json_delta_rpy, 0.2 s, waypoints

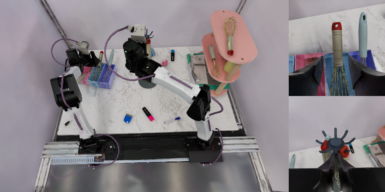R 422 14 403, 97 -25 -2, -25 -97 3, 6. L 565 353 131, 85 -35 -40, -32 -94 14, 53. Camera -182 3 956, 48 2 -88, -2 -100 -3

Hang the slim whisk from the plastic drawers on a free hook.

{"right": {"position": {"x": 0.0, "y": 0.0, "z": 3.2}, "rotation": {"roll": 0.8, "pitch": -0.3, "yaw": 0.3}, "grip": 0.03}, "left": {"position": {"x": 0.0, "y": -0.1, "z": 0.0}, "grip": 0.64}}
